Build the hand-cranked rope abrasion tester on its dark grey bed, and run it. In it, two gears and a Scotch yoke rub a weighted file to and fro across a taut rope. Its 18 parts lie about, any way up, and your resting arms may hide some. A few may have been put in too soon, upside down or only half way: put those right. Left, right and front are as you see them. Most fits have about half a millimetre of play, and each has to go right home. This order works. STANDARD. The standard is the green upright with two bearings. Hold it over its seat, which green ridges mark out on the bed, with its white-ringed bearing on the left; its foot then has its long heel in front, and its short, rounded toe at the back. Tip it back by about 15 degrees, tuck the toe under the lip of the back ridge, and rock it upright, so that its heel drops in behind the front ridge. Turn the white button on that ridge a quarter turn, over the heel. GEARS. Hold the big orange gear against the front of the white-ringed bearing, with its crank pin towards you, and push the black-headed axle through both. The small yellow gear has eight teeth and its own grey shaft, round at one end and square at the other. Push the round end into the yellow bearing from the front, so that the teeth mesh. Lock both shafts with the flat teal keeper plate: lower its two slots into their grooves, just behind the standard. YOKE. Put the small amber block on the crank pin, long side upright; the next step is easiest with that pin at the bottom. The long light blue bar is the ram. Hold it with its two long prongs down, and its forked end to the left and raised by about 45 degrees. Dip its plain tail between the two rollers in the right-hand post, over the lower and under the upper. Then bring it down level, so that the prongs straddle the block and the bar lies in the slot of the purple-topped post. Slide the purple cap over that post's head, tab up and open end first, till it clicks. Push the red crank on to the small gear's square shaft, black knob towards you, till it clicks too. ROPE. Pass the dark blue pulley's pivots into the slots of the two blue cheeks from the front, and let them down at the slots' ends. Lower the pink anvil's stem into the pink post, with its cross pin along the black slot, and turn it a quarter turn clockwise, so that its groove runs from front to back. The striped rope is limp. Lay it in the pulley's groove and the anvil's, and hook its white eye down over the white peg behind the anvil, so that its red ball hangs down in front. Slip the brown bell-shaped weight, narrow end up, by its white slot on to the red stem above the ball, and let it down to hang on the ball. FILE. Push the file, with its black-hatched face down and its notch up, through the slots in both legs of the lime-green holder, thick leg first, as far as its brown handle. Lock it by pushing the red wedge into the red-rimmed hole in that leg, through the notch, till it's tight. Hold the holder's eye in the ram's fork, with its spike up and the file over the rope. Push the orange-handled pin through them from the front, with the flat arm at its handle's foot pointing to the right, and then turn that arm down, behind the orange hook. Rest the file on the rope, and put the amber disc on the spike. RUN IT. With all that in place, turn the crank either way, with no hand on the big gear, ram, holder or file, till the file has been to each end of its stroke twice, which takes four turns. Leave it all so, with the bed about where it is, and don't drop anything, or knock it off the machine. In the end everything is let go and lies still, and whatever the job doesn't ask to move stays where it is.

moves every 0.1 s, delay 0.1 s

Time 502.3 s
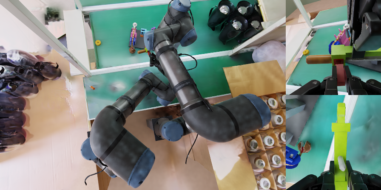C580 R527693357477597489544500410018 L524691346451547573587529540013

R500502497 L498499503
R500502497 L498499503
R500502497 L500500500
R500502497
R500502496 L500500499
R500501497
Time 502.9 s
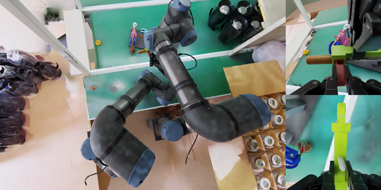C580 R527693357477597489544500410018 L523691346450547573587529540013

R500501497
R500501497
R500501497
R500501497
R500501497
R500501497
R500501497
R500501497
R500501497
R500501497
R500501497 L500499500500500500518
R500501497 L500499500500500500518
R500501497 L500500500500500500518
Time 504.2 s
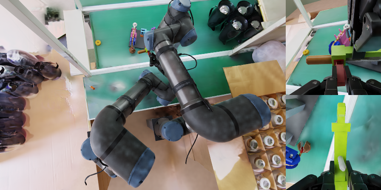C580 R527693356477597488544499410018 L524691346450547573587529540022

L500500500500500500509
hold
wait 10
L503497494
L507494488
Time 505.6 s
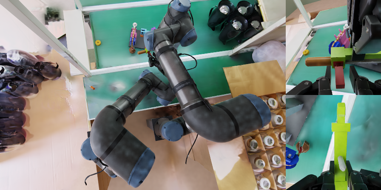C580 R527693356477597488544499410018 L524691345450548573587529540031

L514488475
L518485467
L510489466499500500500
L498496470498499501500
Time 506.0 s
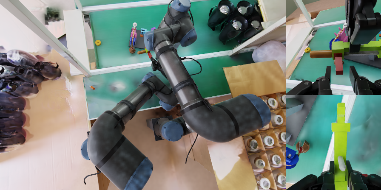C580 R527693356477597488544499410018 L529687336450548572587529540031

L474509475495498501500
L460517476494498501500
L441526476492497501500
L436528474491496502500
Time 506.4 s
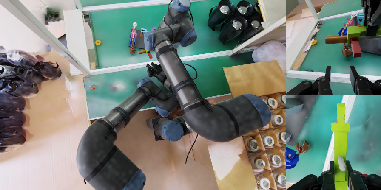C580 R527693356477597488544499410018 L516693327448552568585533540031

L431530472490496502500
L432530472490496502500
L431531472490496502505
L431530473490496502500
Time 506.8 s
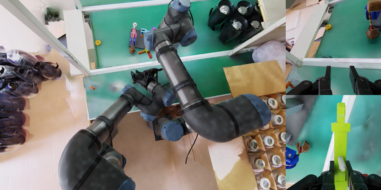C580 R527693356477597488544499410018 L491704316443559557582541540031

L431530473490496502505
L431530472490496502500
L431531472490496502500
L431530472490496502500
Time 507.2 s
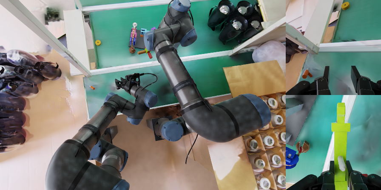C580 R527693356477597488544499410018 L466715306439564546579548538036

L434529474491496501500
L437528474491496501500
L448523478493497501500
L457519482494497502500
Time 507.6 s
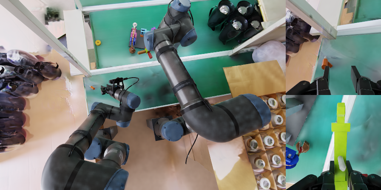C580 R527693356477597488544499410018 L444725297436568536576553536036

L472513488496498501500
L480510492497499501500
L492504496
L497502498
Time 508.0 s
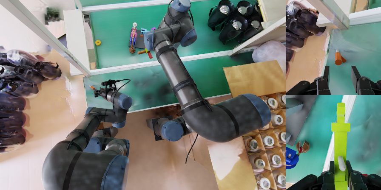C580 R527693356477597488544499410018 L435729294434568532575556536036

hold
hold
hold
L496504502
L492509504
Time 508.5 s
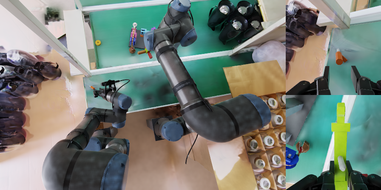C580 R527693356477597488544499410018 L435729294434568532575556536036

L484518507
L479524509
L479523509
L483518508
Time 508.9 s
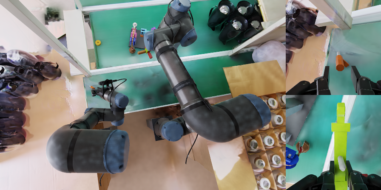C580 R527693356477597488544499410018 L429736297434568532575556536036

L490511505
L493508503
L497504502
L498502501
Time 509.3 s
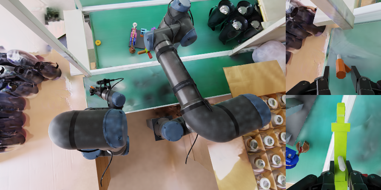C580 R527693356477597488544499410018 L426739298434568532575556536036

L500500501500500500464
L500500501500500500464
L500500501500500500465
L500500500500500500481
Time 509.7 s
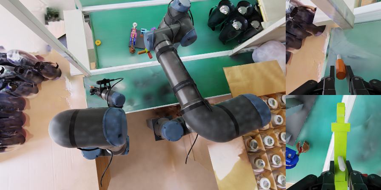C580 R527693356477597488544499410018 L426739298434568532575556535015

L500500500500500500485
L500500500500500500485
L500500500500500500485
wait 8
R494500506501502499490 L502492499
R489499512501505498490 L505485499
R474498529501511496490 L513473502502501498490
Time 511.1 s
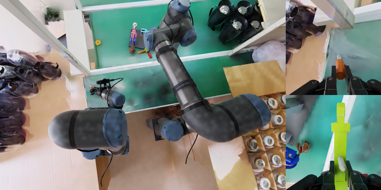C580 R525693358478597489542500409018 L427737298434568532575556535015

R464497540500516494490 L519468506503501496490
R451496553500520493490 L534469520510503489490
R448496557500522492490 L545476532515504484490
R446497559500523492490 L558480545521507478490
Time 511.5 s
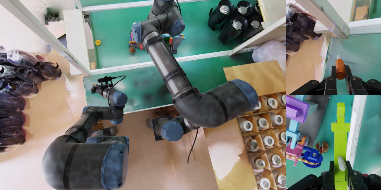C580 R512691372483598493524498403018 L435728302441571538580547537015

R448497558500523491490 L562479549522507476490
R456500549500519493490 L565478551523508475490
R463503542500516494490 L565479551523507475490
R479516527500510496490 L565479550523507476490
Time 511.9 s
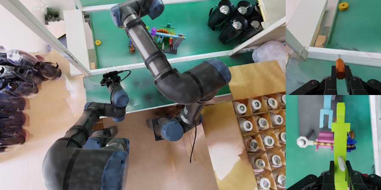C580 R493690393492600498495497400018 L460719322470569566593505537015

R488524519500506497490 L565479550523507475490
R499527509 L564479550523507476490
R500521506 L564479550523508475490
R501512502 L561483552522507476490
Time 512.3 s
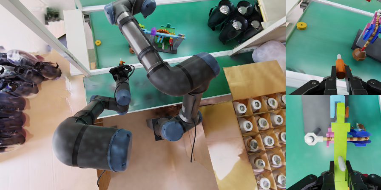C580 R489698398494600498490498401018 L483711341495551586591467525015

R501506501 L557486552521507477490
R501503501 L549494555519506479490
R501503501 L543498555518506481490
R501502501 L533503550515505484490
